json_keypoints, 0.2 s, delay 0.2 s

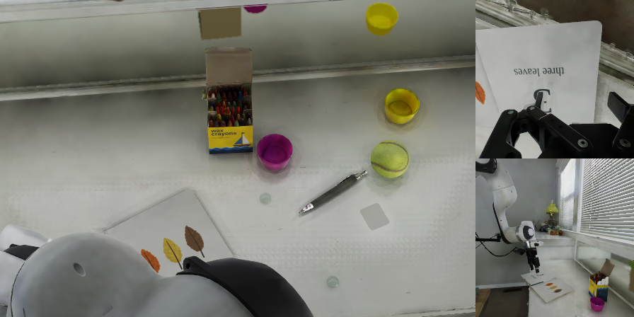R 413 274 28, 17 -11 -98, -30 94 -16, 88. Camera 8 50 1149, 49 -7 -87, -14 -99 0
{"arm": {"points": [393.3, 287.1, 145.9, 429.7, 223.3, 36.8, 397.1, 324.4, 19.8]}}

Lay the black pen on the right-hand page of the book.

{"arm": {"points": [403.0, 296.4, 143.5, 441.4, 231.3, 35.9, 407.5, 331.6, 16.9]}}
